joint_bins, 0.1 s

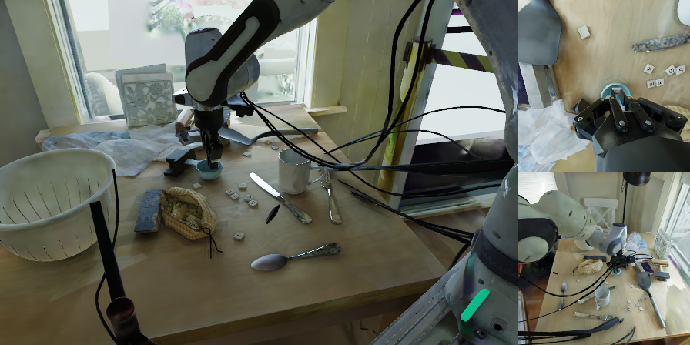R joints -3 47 13 -92 -15 138 -56, 678 105 41, -1 0 -100, -97 26 1, 17. Camera -61 539 558, 65 -53 -54, -63 -78 0

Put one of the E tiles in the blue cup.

128 128 128 128 128 128 128 9
